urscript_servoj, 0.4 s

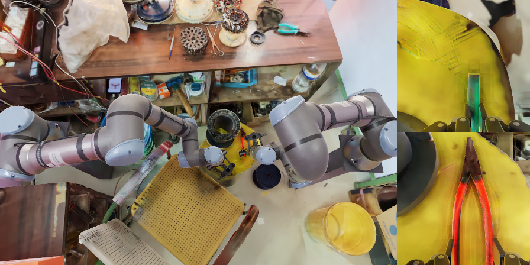R joints 22 -156 -130 13 69 97, 76 -248 -299, 35 8 -93, 25 -97 0, 46. L joints -172 -164 -75 -23 97 52, 5 -87 -300, 14 -14 -98, -71 67 -20, 13. Camera -317 20 1063, 33 0 -94, 4 -100 1
servoj([0.3756, -2.7249, -2.2602, 0.2230, 1.2116, 1.7008]) # right
rq_move(120) # right
servoj([-3.0039, -2.8614, -1.3017, -0.3933, 1.6965, 0.8999]) # left
rq_move(218) # left

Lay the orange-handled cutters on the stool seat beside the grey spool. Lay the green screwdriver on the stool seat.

servoj([0.3766, -2.7167, -2.2642, 0.2188, 1.2116, 1.7017]) # right
rq_move(84) # right
servoj([-3.0041, -2.8366, -1.3158, -0.4054, 1.6965, 0.8997]) # left
rq_move(179) # left
